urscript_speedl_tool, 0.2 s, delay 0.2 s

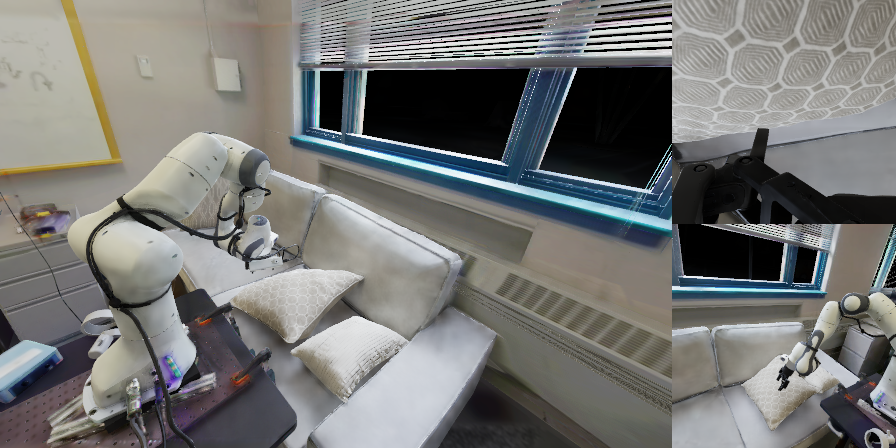R -315 768 1036, -12 94 33, -94 1 -34, 85. Camera 998, 2 44 90, 100 -4 0

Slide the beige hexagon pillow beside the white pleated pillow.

speedl(in_tool([-0.009, 0.015, -0.046, 0.00, 0.00, 0.00]), a=5)
rq_move(0)
